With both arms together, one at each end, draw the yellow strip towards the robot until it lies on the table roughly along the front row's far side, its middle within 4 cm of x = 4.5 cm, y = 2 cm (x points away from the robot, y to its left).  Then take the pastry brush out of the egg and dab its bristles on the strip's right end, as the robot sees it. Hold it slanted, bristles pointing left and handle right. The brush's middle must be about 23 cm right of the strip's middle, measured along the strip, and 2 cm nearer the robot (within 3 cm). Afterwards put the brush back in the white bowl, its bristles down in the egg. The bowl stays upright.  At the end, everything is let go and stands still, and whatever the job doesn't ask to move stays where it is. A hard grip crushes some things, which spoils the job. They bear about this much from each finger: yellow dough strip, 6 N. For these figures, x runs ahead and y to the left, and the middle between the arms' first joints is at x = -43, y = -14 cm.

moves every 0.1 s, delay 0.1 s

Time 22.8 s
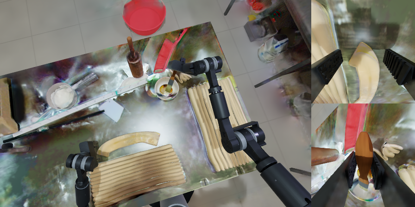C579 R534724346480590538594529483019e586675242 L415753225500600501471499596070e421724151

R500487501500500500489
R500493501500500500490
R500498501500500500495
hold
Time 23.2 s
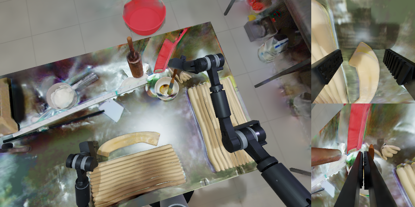C579 R534719346480590538594529483001e586673243 L415753225500600501471499596070e421724151

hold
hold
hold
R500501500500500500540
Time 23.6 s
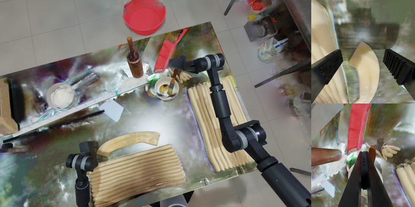C579 R534719346480590538594529483000e586673243 L415753225500600501471499596070e421724151

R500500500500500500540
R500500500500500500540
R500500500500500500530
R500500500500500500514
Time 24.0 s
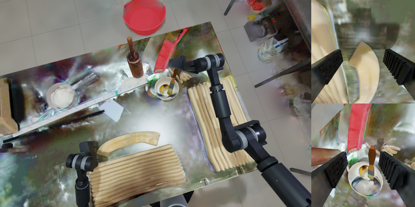C579 R534719346480590538594529483057e586673243 L415753225500600501471499596070e421724151

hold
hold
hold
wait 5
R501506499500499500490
